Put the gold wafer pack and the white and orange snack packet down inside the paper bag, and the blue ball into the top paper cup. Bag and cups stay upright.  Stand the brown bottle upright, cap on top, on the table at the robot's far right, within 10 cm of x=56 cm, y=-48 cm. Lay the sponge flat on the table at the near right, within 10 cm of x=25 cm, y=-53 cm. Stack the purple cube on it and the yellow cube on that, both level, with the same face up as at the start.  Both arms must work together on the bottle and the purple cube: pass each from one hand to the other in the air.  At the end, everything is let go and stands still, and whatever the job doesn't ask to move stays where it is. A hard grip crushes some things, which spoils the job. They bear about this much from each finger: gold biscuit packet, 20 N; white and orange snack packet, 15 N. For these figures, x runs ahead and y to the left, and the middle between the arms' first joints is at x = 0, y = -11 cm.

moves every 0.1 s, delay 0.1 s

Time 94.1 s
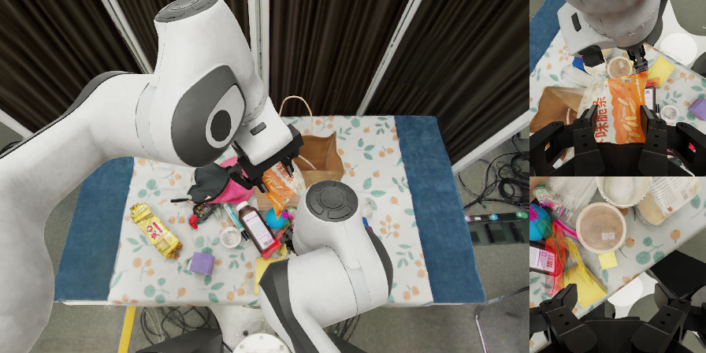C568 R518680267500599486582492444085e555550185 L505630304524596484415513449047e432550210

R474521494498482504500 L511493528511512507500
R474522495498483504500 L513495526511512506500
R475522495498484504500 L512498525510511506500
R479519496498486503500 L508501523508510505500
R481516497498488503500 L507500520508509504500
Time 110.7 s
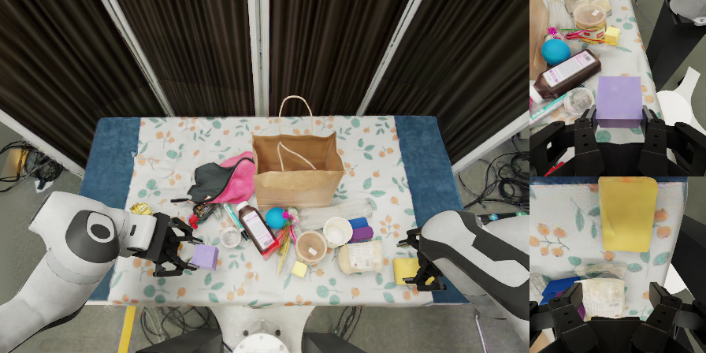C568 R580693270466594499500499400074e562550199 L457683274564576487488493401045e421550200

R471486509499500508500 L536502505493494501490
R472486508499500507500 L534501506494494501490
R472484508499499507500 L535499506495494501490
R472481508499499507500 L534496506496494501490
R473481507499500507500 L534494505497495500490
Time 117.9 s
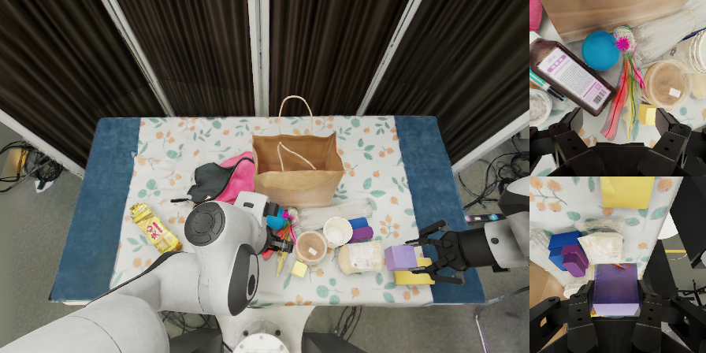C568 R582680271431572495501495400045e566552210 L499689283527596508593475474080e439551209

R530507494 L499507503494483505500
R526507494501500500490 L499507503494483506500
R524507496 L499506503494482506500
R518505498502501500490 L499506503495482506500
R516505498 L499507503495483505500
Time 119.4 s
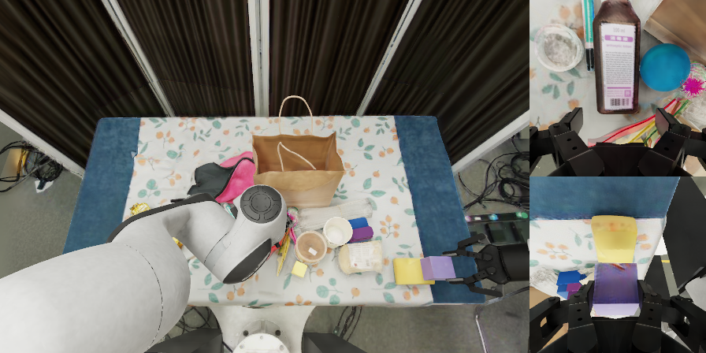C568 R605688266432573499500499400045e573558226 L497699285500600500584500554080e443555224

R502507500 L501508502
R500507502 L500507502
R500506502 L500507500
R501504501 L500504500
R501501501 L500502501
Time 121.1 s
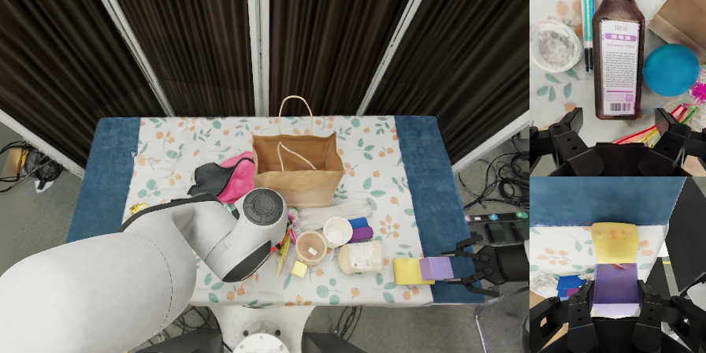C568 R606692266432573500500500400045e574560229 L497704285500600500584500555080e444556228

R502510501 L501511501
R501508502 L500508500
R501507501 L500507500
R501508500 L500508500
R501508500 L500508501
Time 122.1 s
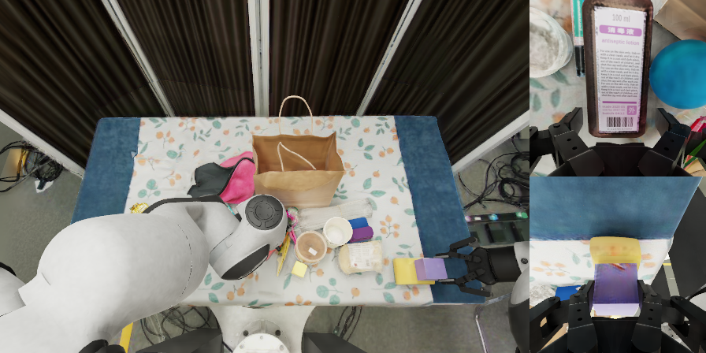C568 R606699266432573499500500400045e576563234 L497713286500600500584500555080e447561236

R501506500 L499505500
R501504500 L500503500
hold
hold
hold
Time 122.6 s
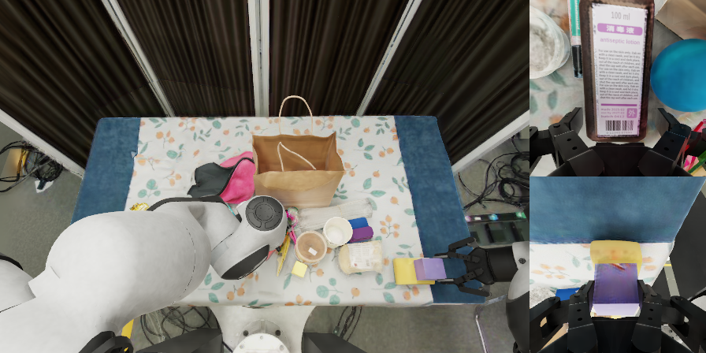C568 R606700266432573499500500400045e576564235 L497714286500600500584500555080e448561238

hold
R500500500500500500529 L499499500500500500460
R500500500500500500529 L500499500500500500460
R500500500500500500529 L500499500500500500460
R500500500500500500521 L500499500499500500460
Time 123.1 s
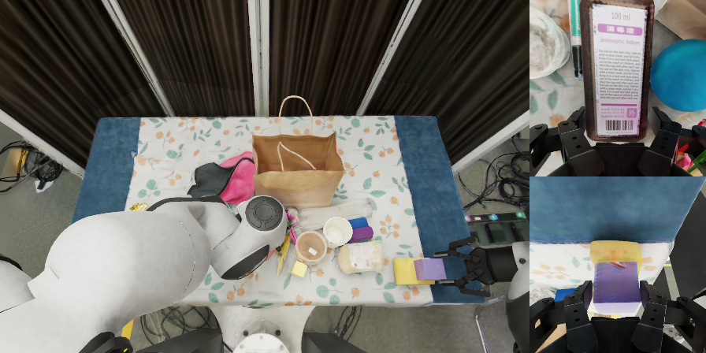C568 R606700266432573499500500400057e576564235 L497714286500600500584500555063e448561237

R500500500500500500512 L500499500500500500460
L500500500500500500460
L500500500500500500461
L500500500500499500461
R503491500500500500511 L500488498
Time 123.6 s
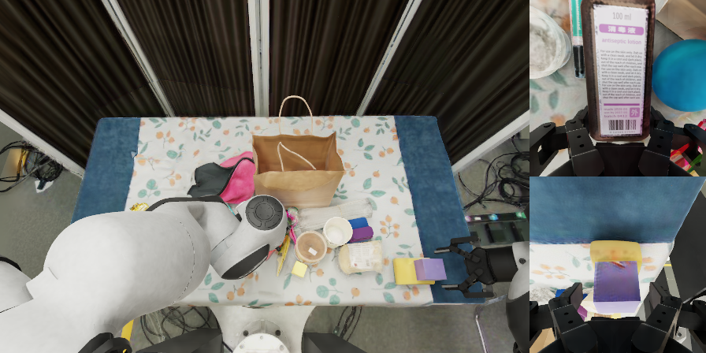C568 R606700266432573499500500400074e576564235 L497714286500600500584500555057e447561236

R506483500500500500511 L500476496
R500477502500499501508 L500464494
R491478504499499501500 L499462493
R485483505498498501500 L499465494
R484488505498498501500 L499466494
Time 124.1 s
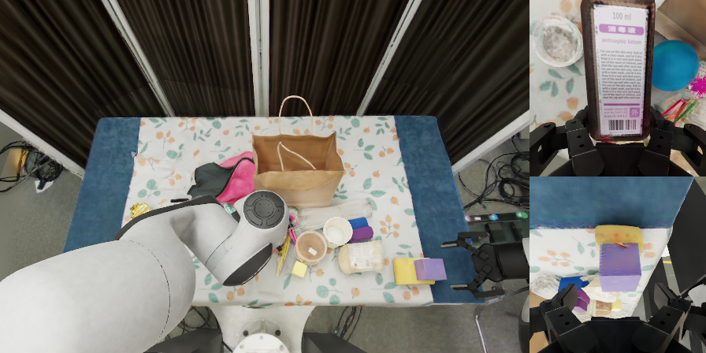C568 R604691268431573498502499400085e574561230 L497698283500600500583500556057e443554222

R485490504498498502500 L500465494
R484493504498498502500 L500464493
R489495503 L500477495
R484494505499499501500 L496481489496505497490
R479493505498498502500 L492480482493510495490
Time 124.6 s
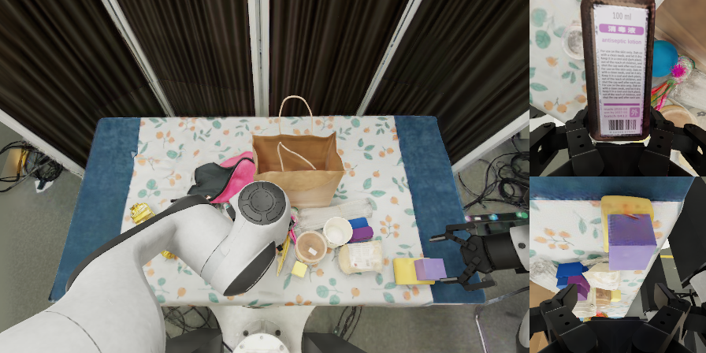C568 R598688271429571495504497400085e571559228 L497684281500600499584500554057e438551207

R482495505 L492481486495507496490
R482496506498498501500 L491494486495508495490
R480495506499499502500 L491512482491513492490
R471493508498498502500 L487517482491515489490
R470493510498497502500 L489511486494515489490
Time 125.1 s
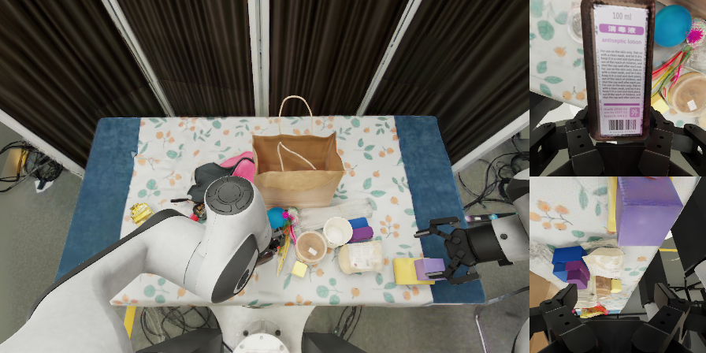C568 R587685274427568490508494400085e569557225 L492682272509599486593496537057e434550200

R473492508499497502500 L496507489498515489490
R475490507499498502500 L497504492501515489490
R475487507499498501500 L499500497504515489490
R473486508499498501500 L500499497505516490490
R474486507499497501500 L502498500507515491490
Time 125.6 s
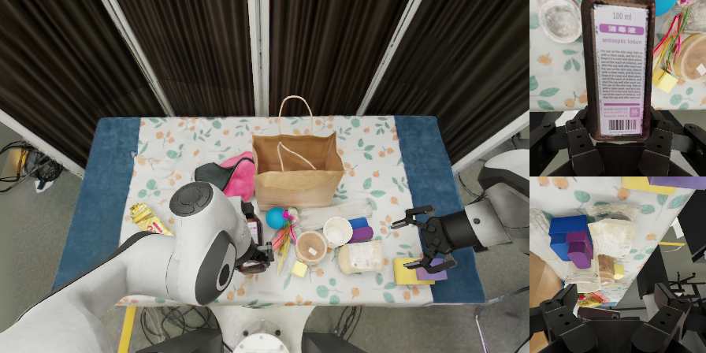C568 R571680279426565485514493401085e565555221 L489684268524595481597477504057e431550199

R475486506500497502500 L502498501508515491490
R476483506500497501500 L503496502509515491490
R476481506500498501500 L503495502509514491490
R474478506500497501500 L504494504510513491490
R474477506500497501500 L504495503510513492490
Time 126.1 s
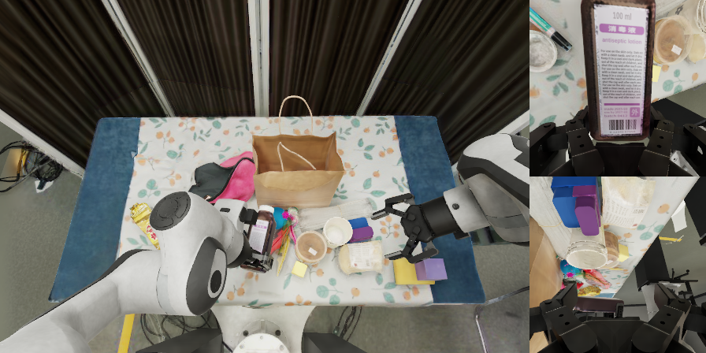C568 R560672282425564481519493402085e563553216 L490682269533594488591465476057e428550197

R484486504 L502497502506508495490
R485484503501498500500 L503497502506507496490
R482480503501497501500 L503495504509510495490
R479478504501497500500 L504495503508508495490
R480478505501497500500 L503496502507508496490
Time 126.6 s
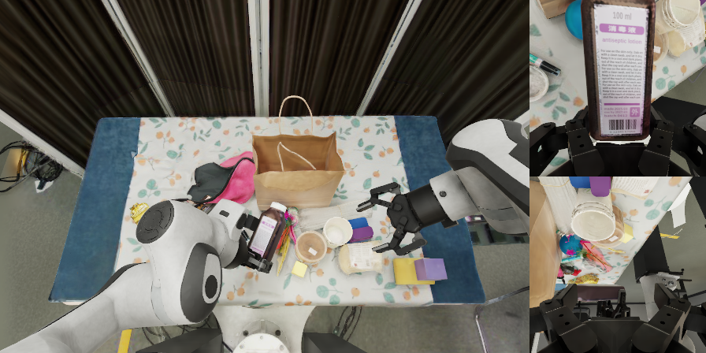C568 R550662284426563478524495403085e561551209 L492680271540591495581462455057e425550195

R481477504501497500500 L504495505509509496490
R481477504501497500500 L504495504508508496490
R480475505502497500500 L503495503508508496490
R480476504501497500500 L503494504510509496490
R482477504 L504494505509508496490
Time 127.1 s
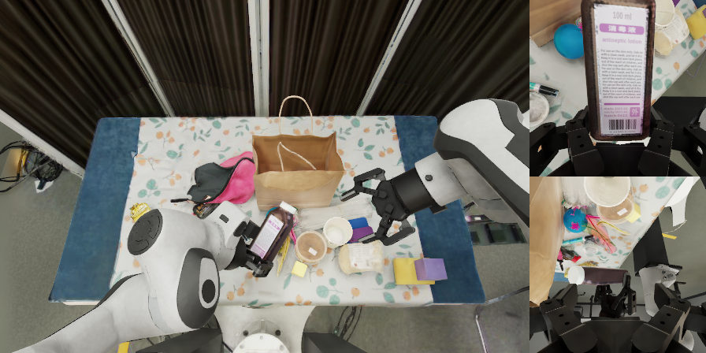C568 R539651287427564476529498404085e559550202 L493678272546589501569465437057e422550194

R478477505501497500500 L504495503510509496490
R476478503502496501500 L505493506512511496490
R483485502 L504495505509506497490e500500497
R484497499 L504495503509507497490e500500497
R483507495 L504493506513511497490
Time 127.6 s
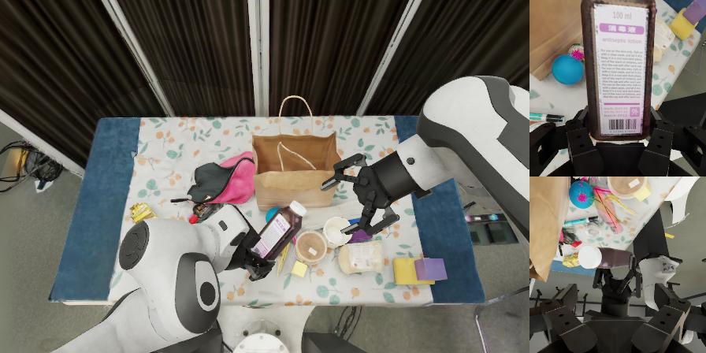C568 R529641289428565474534500406085e558550198 L495675274552585509556475421057e419550193

R479512494 L506491508515511496490
R482512494 L506491507515511496490
R489510495 L506492506515511497490
R490510495 L505492507515510497490
R489508497 L503495505509505498490
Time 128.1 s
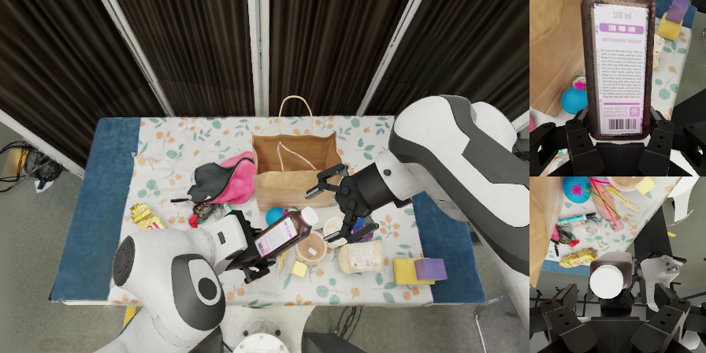C568 R521648286428564474534499406085e558550198 L498671278560578520535498406057e417550194

R490507497 L502498502
R493506497
R494505497
R494505498
R494504498
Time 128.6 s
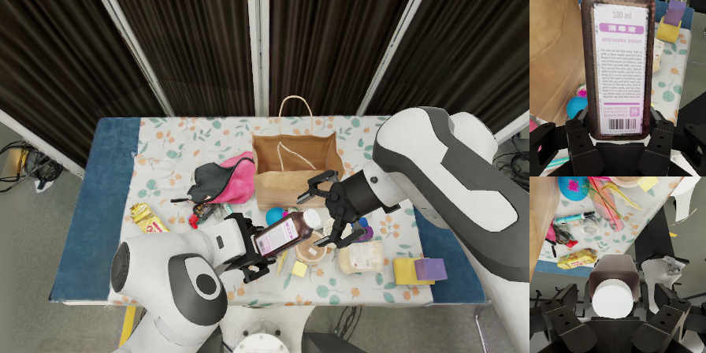C568 R517651285428564474534500406085e557550198 L499670278561576522534500406057e417550195

R494504498
R494505498
R494505498
R494505498
R496503499
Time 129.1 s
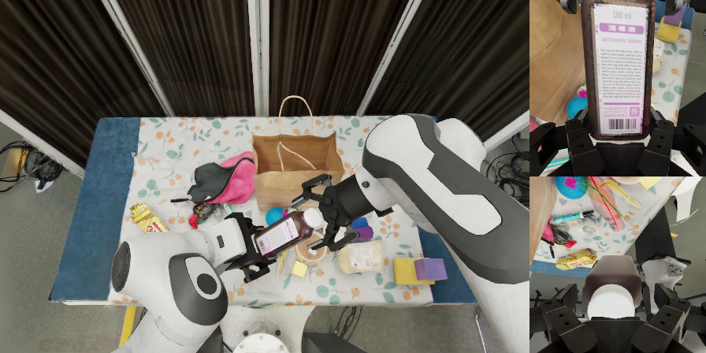C568 R514653283428564474534500406085e557550198 L499670278561577522534500406057e417550195

R496503499
R496504499
R496503499
R498501500
hold
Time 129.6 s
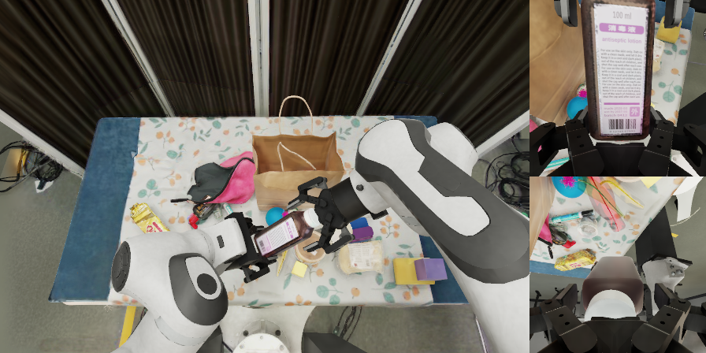C568 R512655283428564474534500406085e557550198 L499670278561577522534500406057e417550195

hold
hold
R500499500500499500460
R500499500500499500460
R500500500500500500460
R500501500500500500460
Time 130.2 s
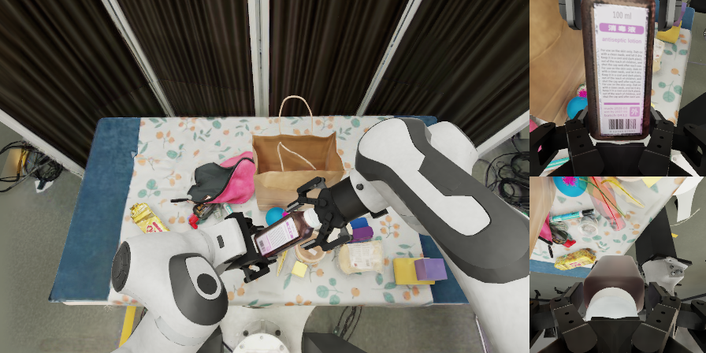C568 R512654283428564474534500406068e557550198 L499670278561577522534500406057e417550195

R500501500500500500460
R500500499500500500460
R500500499500500500461
R500500499500500500461 L500499500500500500525
L500499500500500500525
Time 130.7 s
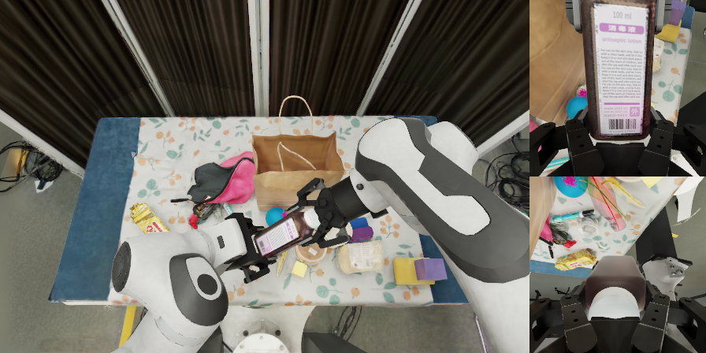C568 R513654283428564474534500406057e557550198 L499670278560577522534500406057e417550195

L500499500500500500525
L499501499500500500518
R500498501 L498502498500500500510
hold
hold
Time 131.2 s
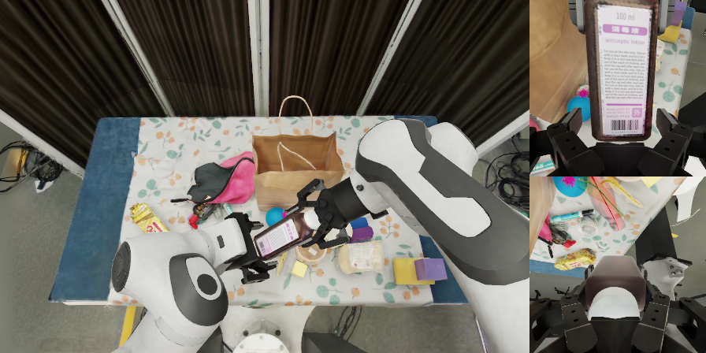C568 R513654283428564474534500406057e557550198 L499670278560577522534500406082e417550194

hold
hold
R508495503501499499490 L492492498
R516490506 L484484496499501500500
R526490509504495498490 L472486498497504500500
R531494508507492497490 L466496501494506501500
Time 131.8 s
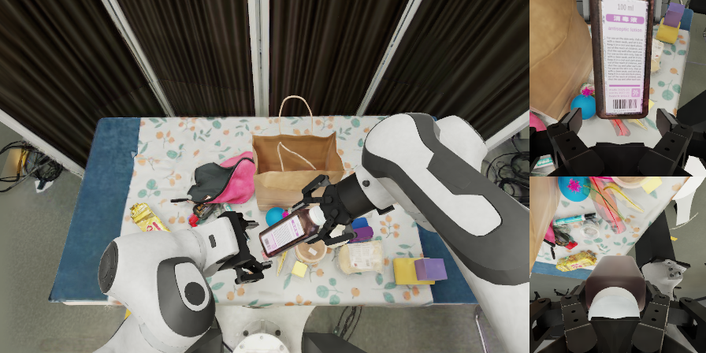C568 R518651285430567474537503407057e557550198 L493665277561576520532499405082e412552189

R531500508508491495490 L465506508492507501500
R530502507509490495490 L469507510492508500500
R531503508509489494490 L470510511492509500500
R531504509509489494490 L469513512492509500500
R530505510507490494490 L470513513492509499500
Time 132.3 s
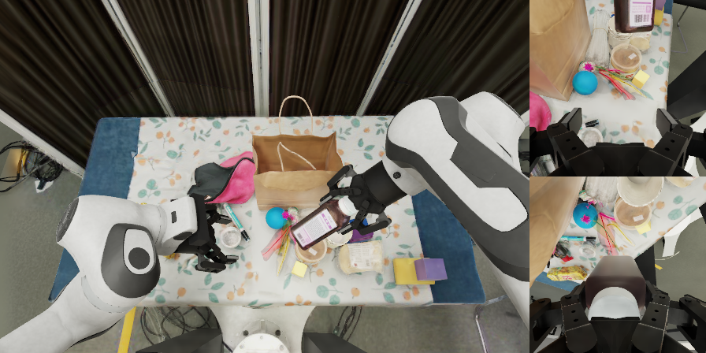C568 R533652289441577474553512416057e558550199 L477669281562578503520488403082e412552188

R529506511506492494490 L471514513492509499500
R528507514505494493490 L470514512492509499500
R527508516505496492490 L470513512492509498500
R525509517504497492490 L469513512493510497500
R525510518503499492490 L469513513494510497500
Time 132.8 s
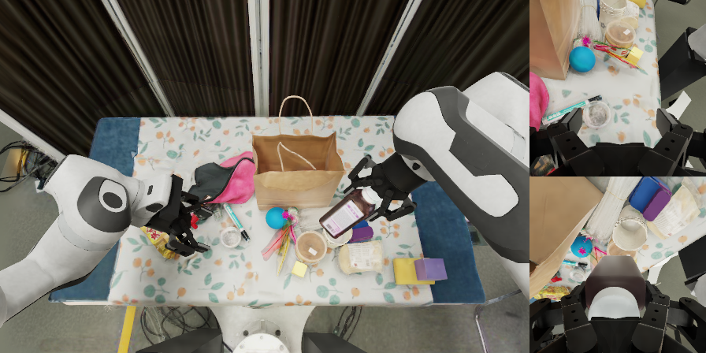C568 R548655296455587477564513424057e558550204 L462676287564575483504474403082e420551208

R524511519502500492490 L470512513494511496500
R523511520502501492490 L470511512494511495500
R522511521502503492490 L468511513495511494500
R522511521502504492490 L468511513496511493500
R521511521502504492490 L468510512497512492500
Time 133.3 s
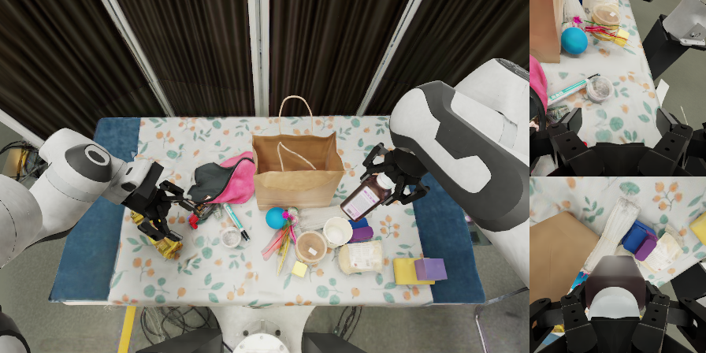C568 R561662308470594483563506422057e557552212 L445682294565566463481467408082e429558235

R520512521502504492490 L467509512497512492500
R519512522502505492490 L468508512498512491500e492529543
R520512522502506492490 L468508513498512489500e487531540
R519512522502507493490 L467508512499511488500
R518512522502507493490 L466508512500511487500
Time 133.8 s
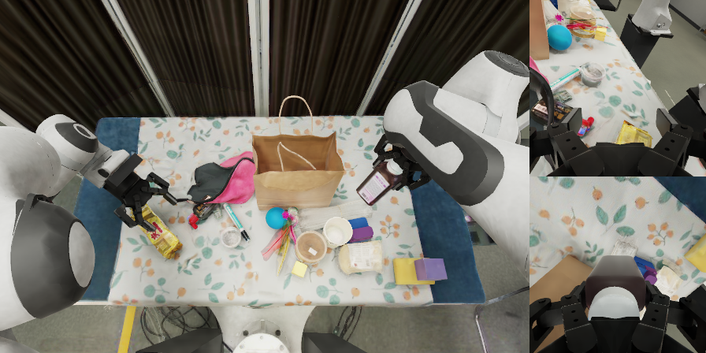C568 R570667318481598488556501417057e557554220 L430686299567554449458471414082e427571255

R516511520502506494490 L469507512500511487500
R515510519502506494490 L470506512500511487500
R513508515502505495490 L472506511500509489500
R512507514502505495490 L476506509500507490500
R509507511502504496490 L481504507500506491500
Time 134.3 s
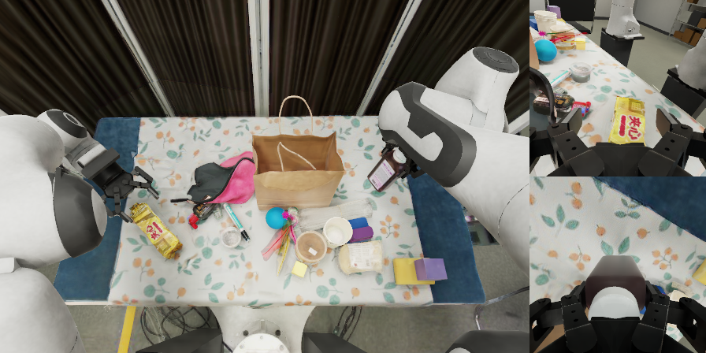C568 R578672328491599494546499411057e556556228 L415690305568539438439485422082e417589269

R509506511501503497490 L482505506500506492500
R507506509501503498490 L485506505500505494500
R507504509501503498490 L487505504500504494500
R506504506501503498490 L490504502499503495500
R505504505501502498490 L490505502499503496500
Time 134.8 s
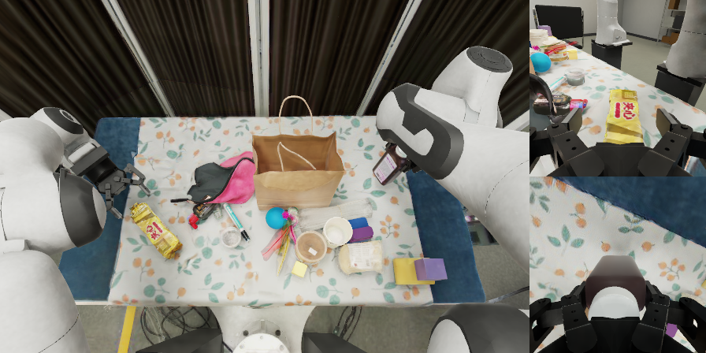C568 R582675333495600497540499408057e556558232 L407692308568531434432495427082e410601274

R505504506501502498490 L491506502500503496500
R505504506501502498490 L492505501500503496500
R504502504 L495503500
R503502503500501499490 L497504499
R503502504500501498490 L498506499499501499500
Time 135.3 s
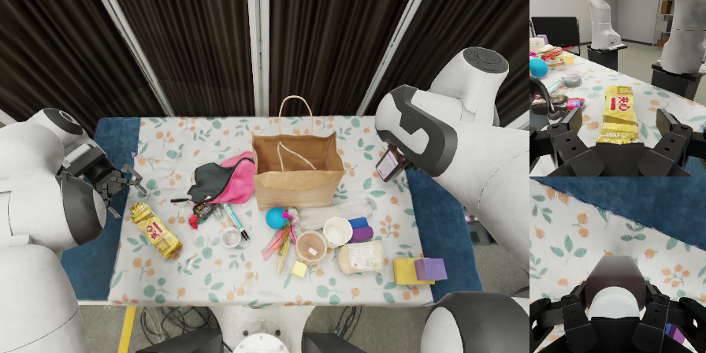C568 R584676335498600499537500407057e556559234 L404694309568527432429500429082e406608275

R503503504 L498506499
R504503504501501499490 L499507498
R505503504501502499490 L500506498
R504502504 L501505498
R501502502 L501505498
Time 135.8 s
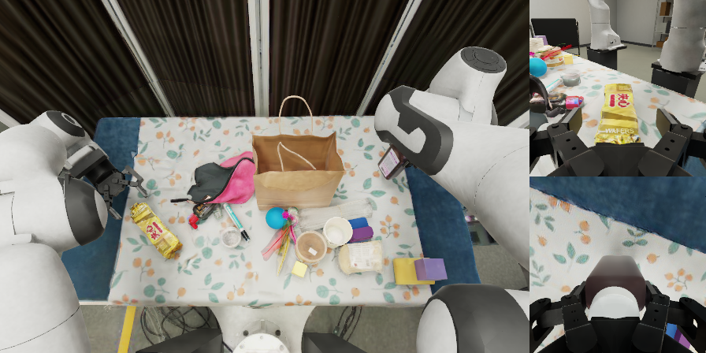C568 R585677337500600500535500406057e556560235 L404697308568526431429500430082e405610276

L500503498
hold
hold
hold
hold
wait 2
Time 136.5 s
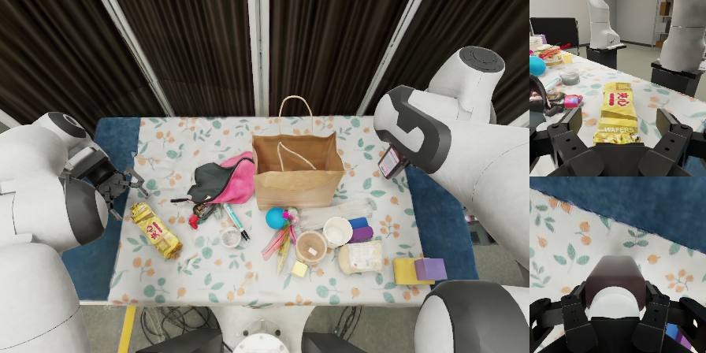C568 R585677337500600500534500406057e556561236 L404698308568526431429500430082e406610276

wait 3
R500507500 L502507499500500500493
R500513500 L504514498500501500493
R500516501 L505516497500501500495
R500514501 L504513498
R499510501 L502508498
R499509501 L502508498
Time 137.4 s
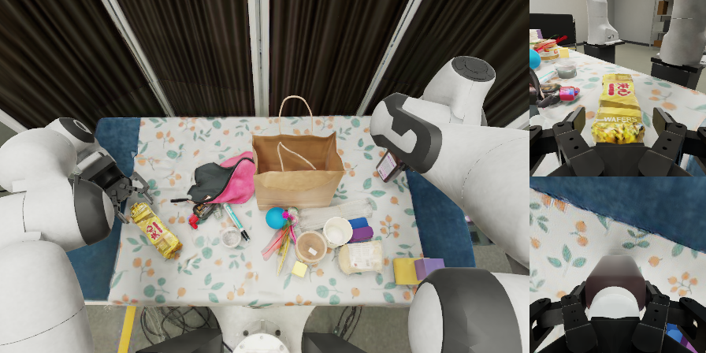C568 R586683337500600499534499406057e555562239 L406704306566526430428499431075e407613277

R499509501 L503509497
R500509501 L504509498
R500505501 L503504500
R500504501 L502503500
R499505501 L502504499
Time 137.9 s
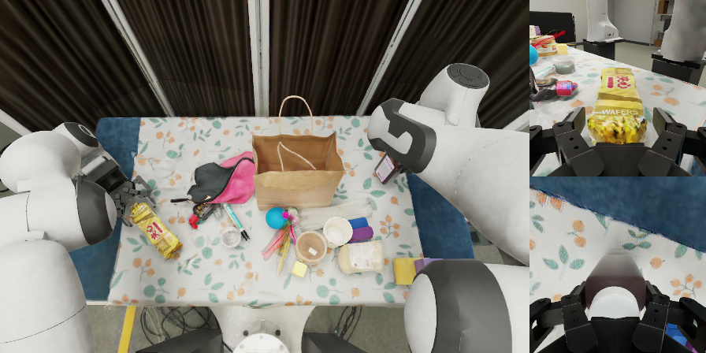C568 R586687337500600500534499406057e555563241 L407707305566526430428499431075e407614277

R499506501 L503505499
R500507501 L503506498
R500507502 L503506499
R500505501 L502504499
R499503501 L502502500
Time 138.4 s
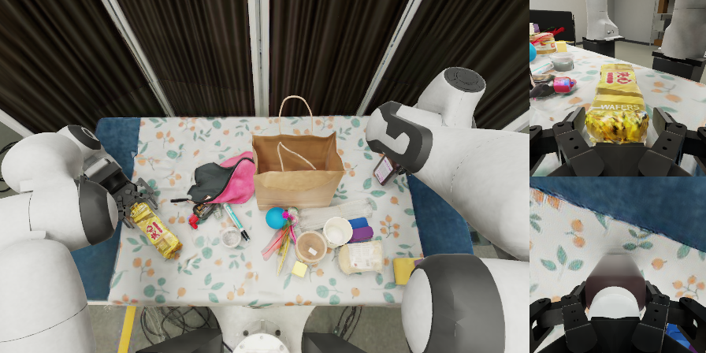C568 R586690337500600499534499406057e555564242 L407710304567526430428499431075e407615278

hold
hold
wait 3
R500500500500500500528 L500499500500500500475
R500500500500500500528 L500499500500500500475
R500500500500500500528 L500500500500500500478
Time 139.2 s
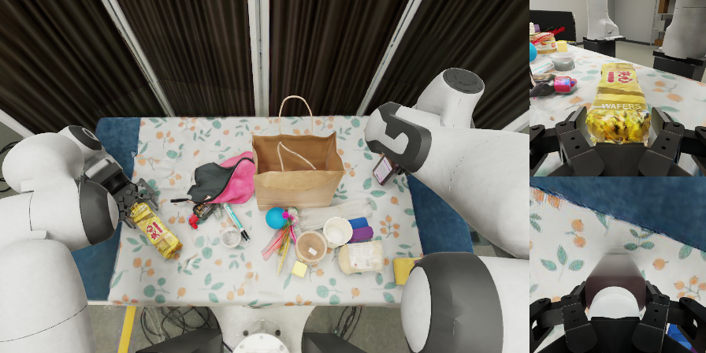C568 R585690337500600500534500406061e555564242 L408710304567526430428500431067e407615278

R500500500500500500521 L500500500500500500487
R500501500500500500512
hold
hold
hold
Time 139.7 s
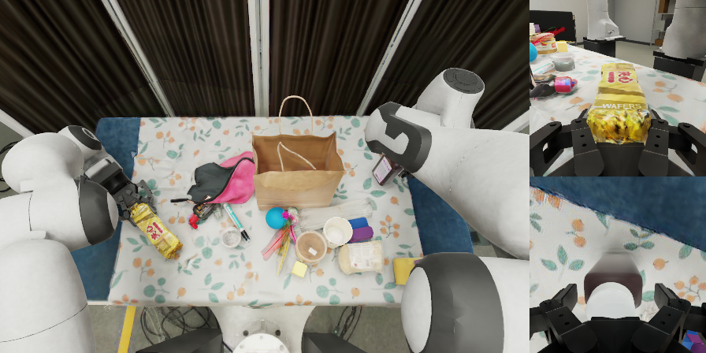C568 R585690337500600500534500406085e556564241 L408710304567526430428500431050e408613277

R500490500 L500490500
R500481500 L500480500
R500465499 L500463499
R501457498 L500455499
R501459499 L500451498
R500466499 L500451499
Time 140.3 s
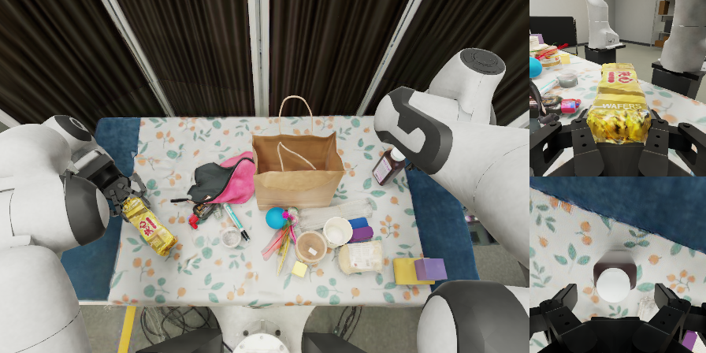C568 R585676338500600501535501406085e556560235 L408695305567526430428500431050e409605275

R500482499 L500459498
R500493499 L500470499
R501498499 L501480498
R501497499 L501484499e497491495
R501497500 L500487499e497492495
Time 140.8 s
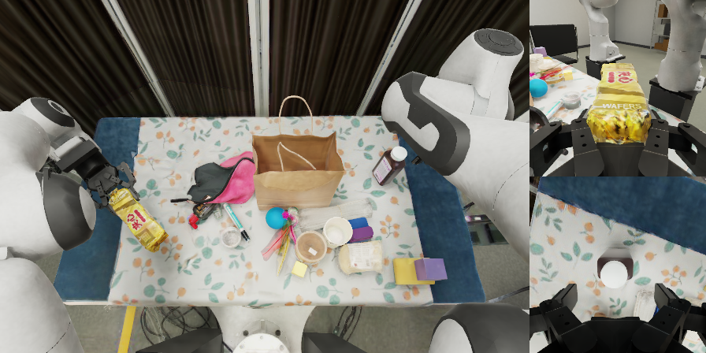C568 R585668338500600501535501406085e556558232 L408678305567526430428500431050e410594271

R500497499 L499488499
L499491499
L501491499
L501490500
L500490499
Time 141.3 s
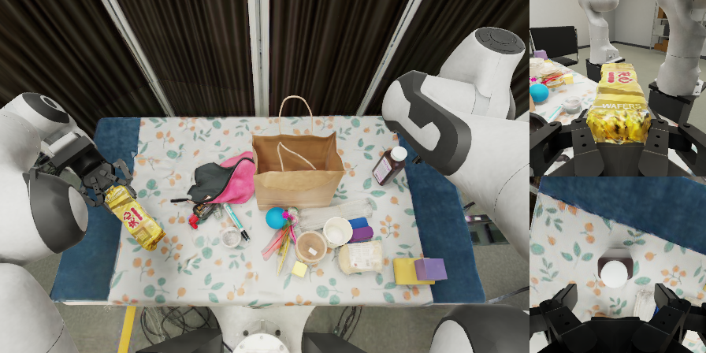C568 R585668337500600500535500406085e556558231 L408674305567526430428500431050e409592269

L499490499
L499492499
L500495499
L500498499
hold
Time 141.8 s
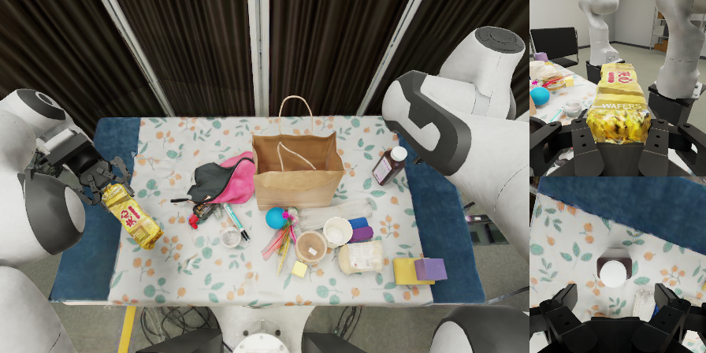C568 R585667337500600500535500406085e556558231 L408672305567526430428500431050e409590268

hold
hold
hold
hold
hold
hold
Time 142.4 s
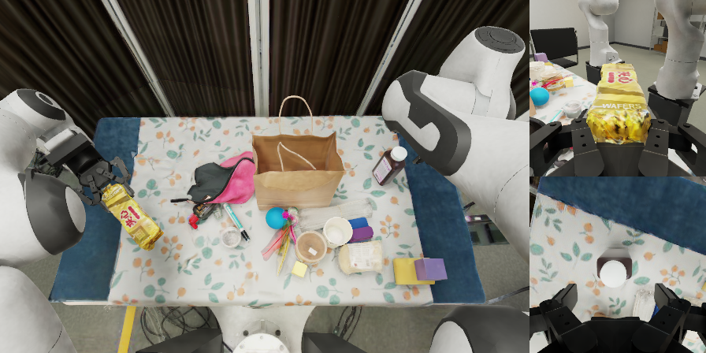C568 R585667337500600500534500406085e556557230 L408671304567526430428500431050e410589268

R495503491500496499500 L507491503503500500500
R490505481501492498500 L515483506506500500500
R486506475503491498500 L522475509508500500500
R487504476503492498500 L524474508508500500500
R491504481502493498500 L520480508507499500500
R490504483502493498500 L521480508508499500500
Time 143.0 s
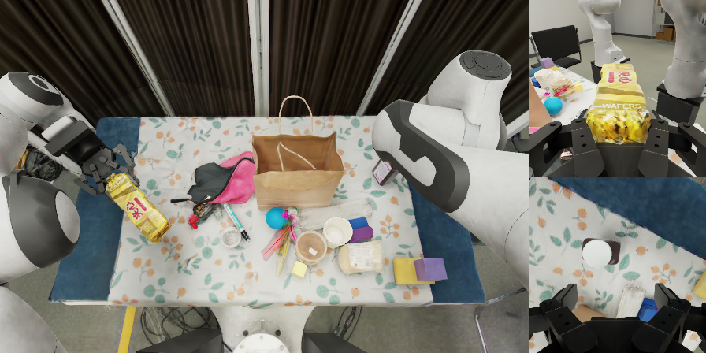C568 R580669328503600502546500411085e556554222 L416661308566533433427508432050e414581263

R489505481502492498500 L522478509508499500500
R489505479502492498500 L523476508508500501500
R489504480502492498500 L523476509508500501500
R489504480502492498500 L523477509509500500500
R489504481502492498500 L522479509508499500500
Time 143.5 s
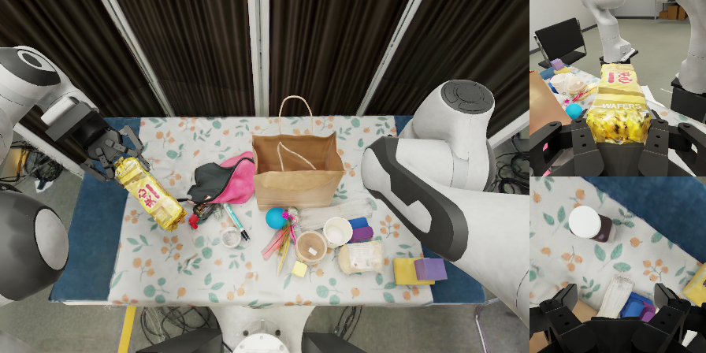C568 R575672318507600505559500419085e556552213 L427648313565544438426518435050e419571255

R489505480502492498500 L522479508508500501500
R488505479502491498500 L524479509509500501500
R489505481501492498500 L522480508508500501500
R487504481502492498500 L523480507508500502500
R487505481502490497500 L523481508509501502500
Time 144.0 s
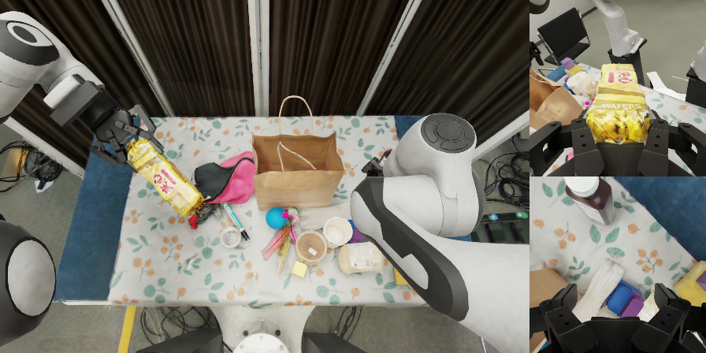C568 R569674308509599508570499429085e557550203 L438637317564554445425527440050e423564246

R487505483502492498500 L521484508508500501500
R486505481502491497500 L522483507508500502500
R485504481502489496500 L522483508509500502500
R486504483502492498500 L519486506507501502500
R485505482502491498500 L521485505507501502500
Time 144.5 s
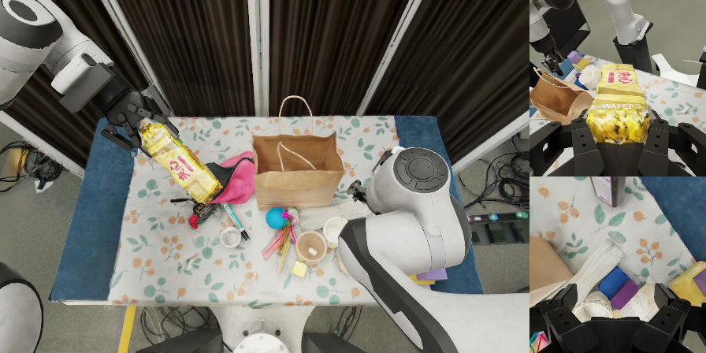C568 R561677297513598513582497443085e557550193 L451626321560565453422534447050e426559238

R483506482502487496500 L521487509509501503500
R475509476503485495500 L528482509511502504500
R473508477504485495500 L530481506511502505500
R475507482504485494500 L526486508511502505500
R473508484503484494500 L526488508511502505500
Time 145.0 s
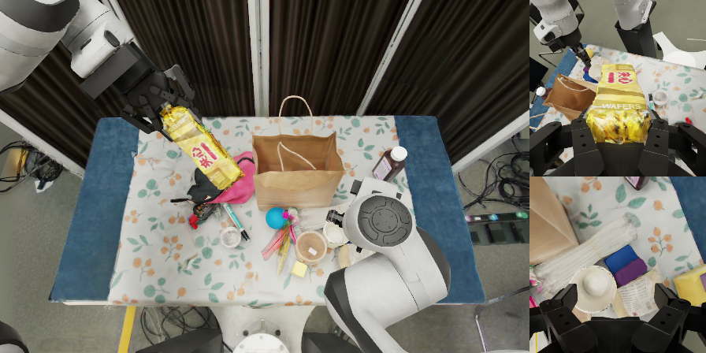C568 R549680288517596521594490468085e556550185 L463618325554576464418538458050e429555231

R471508487503484494500 L530487507511503506500
R470508490504484494500 L530487507511502506500
R469507495505484493500 L529490507512502507500
R469509498504484493500 L529491507512503507500
R469509504504484493500 L531493505512503508500
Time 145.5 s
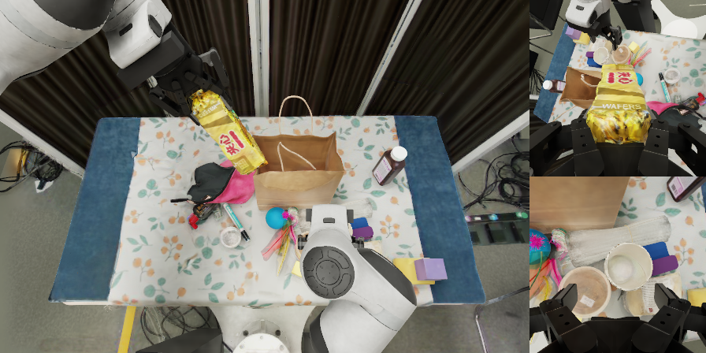C568 R535684283520593532598481494085e552550185 L477612328543587477412536470050e432554225

R469508509504485494500 L531493506512503509500
R469507511505485494500e489499527 L530496506513503509500
R470507511504485493500 L531497505512503510500
R471507511504487493500 L529500504511503510500
R472507511504489493500 L527500504510503509500
